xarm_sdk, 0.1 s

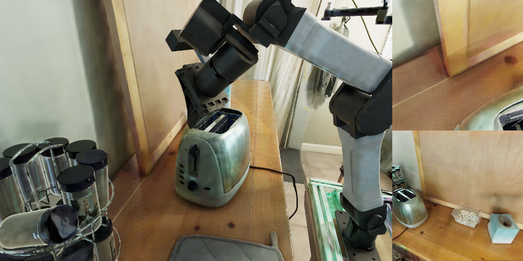R 407 90 220, 68 -31 -66, -43 -90 -2, 0. Camera 258 524 422, 28 -86 -43, -95 -30 -1
arm.set_servo_cartesian([406.7, 90.3, 219.8, -178.4, -48.4, -26.9])
arm.set_gripper_position(0)

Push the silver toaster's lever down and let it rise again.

arm.set_servo_cartesian([407.9, 94.0, 204.8, -181.7, -47.0, -28.3])
